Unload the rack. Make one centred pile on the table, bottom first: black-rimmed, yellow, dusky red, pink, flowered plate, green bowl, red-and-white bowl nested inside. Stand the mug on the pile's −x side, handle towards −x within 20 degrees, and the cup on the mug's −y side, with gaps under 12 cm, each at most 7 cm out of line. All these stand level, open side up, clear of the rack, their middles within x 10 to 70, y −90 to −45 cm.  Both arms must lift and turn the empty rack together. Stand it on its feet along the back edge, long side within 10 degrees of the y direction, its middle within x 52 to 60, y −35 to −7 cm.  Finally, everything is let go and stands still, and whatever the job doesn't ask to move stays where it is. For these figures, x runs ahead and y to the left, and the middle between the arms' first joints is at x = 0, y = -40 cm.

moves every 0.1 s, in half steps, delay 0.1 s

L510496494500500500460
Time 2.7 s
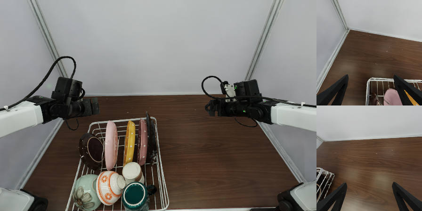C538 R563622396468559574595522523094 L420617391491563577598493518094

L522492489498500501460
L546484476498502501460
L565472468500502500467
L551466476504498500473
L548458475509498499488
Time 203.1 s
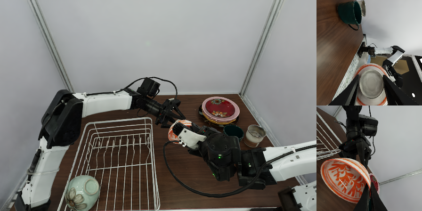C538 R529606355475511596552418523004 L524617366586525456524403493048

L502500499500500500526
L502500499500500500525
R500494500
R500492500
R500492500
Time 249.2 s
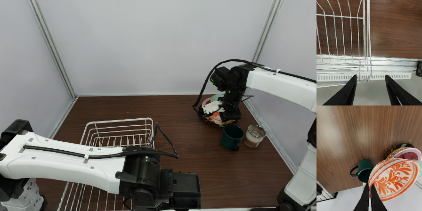C538 R570625379509598517502483598004 L499632305508595532599489510058

R517466558501506502497
R518474552501504502497
R520476551499504503497
R525474572502506503497
R519476559503506505497
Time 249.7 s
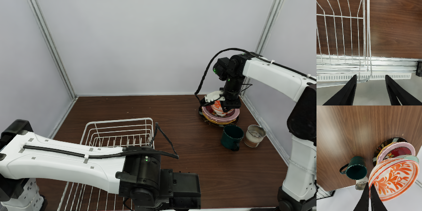C538 R575623394509598517508482598004 L499632305508595532599489510058

R522484555505504504497
R518484552506502506497
R518482564509500506497
R518482560509502506497
R516486549509500506497
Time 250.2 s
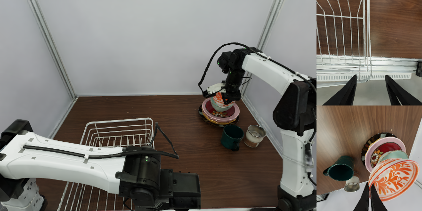C538 R581623406508598519512480597004 L499632305508595532599489510058

R508486537507500507497
R505482535509498506497
R503482536509498506497
R503482531508498505497
R500482523508498505497
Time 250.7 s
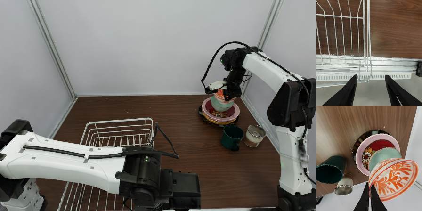C538 R583624413507597521513478597004 L499632305508595532599489510058

R500482519508500505497
R499482517508500505497
R500480523510500505497
R499482526510500505497
R499480522510498505497
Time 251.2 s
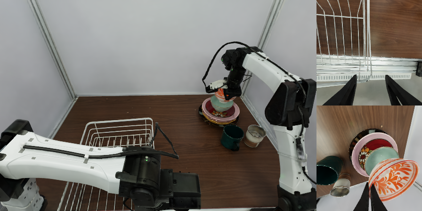C538 R585625415507597521514478597004 L499632305508595532599489510058

R495478519510498505497
R492476517510498505497
R492474517510498505497
R492474517510500505497
R491476515510500505497
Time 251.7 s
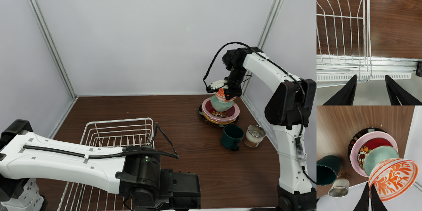C538 R585625416506597522513477596004 L499632305508595532599489510058

R493480511508500505497
R494488506
R496490505
R499496503
hold
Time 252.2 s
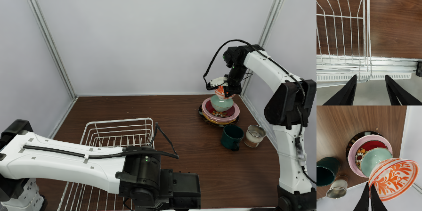C538 R584623417504597525513474596004 L499632305508595532599489510058

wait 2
R500506500
R500514500500498500497
R500534500
R501552497497494499497
R500540493497494499497
R501520497504494500497
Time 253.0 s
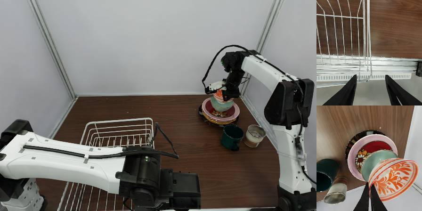C538 R584632417504598520512479597004 L499632305508595532599489510058

R499506503508494502497
R501508497507494500497
R501504495505494501497
R501496495507496500497
R501490495507496500497
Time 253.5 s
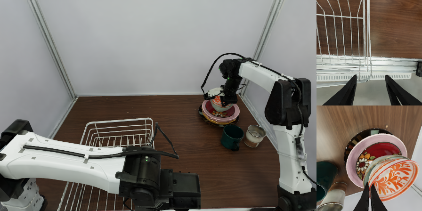C538 R584638417504598520511480597004 L499632305508595532599489510058

R502488496507496500497
R501492495507496500497
R501494495507496500497
R502498492
R502496492
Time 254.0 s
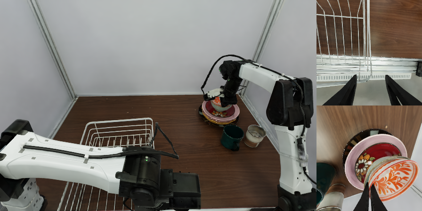C538 R584639418503597523510477597004 L499632305508595532599489510058

R502494492
R502494492
R504494491
R504494491
R502494492
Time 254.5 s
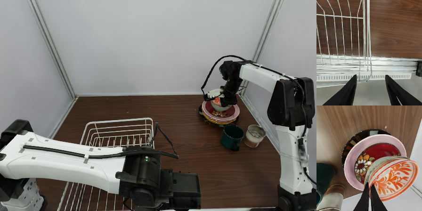C538 R584639418503597524509476597004 L499632305508595532599489510058

R502494492
R502494492
R502494492
R500494493
R500494496
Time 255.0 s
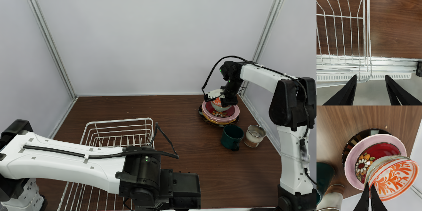C538 R584639417503597525509475596004 L499632305508595532599489510058

R500496496
R500496496
R501496497
R501498497
hold
hold
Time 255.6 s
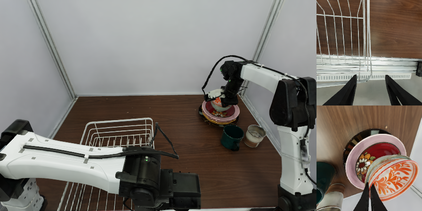C538 R584638417503597524509475597004 L499632305508595532599489510058

hold
R500500500498500501514
R500500500498500501506
R499494498500500500505
R499494498
R499480498
R498468497
